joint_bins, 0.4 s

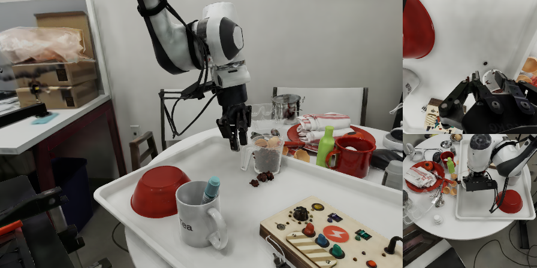R joints 0 51 9 -98 -30 146 111, 649 82 82, 3 -14 -99, 98 19 1, 36. Camera 159 -364 396, 58 72 -39, 76 -65 -6

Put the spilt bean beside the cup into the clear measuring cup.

128 129 127 129 129 128 127 111
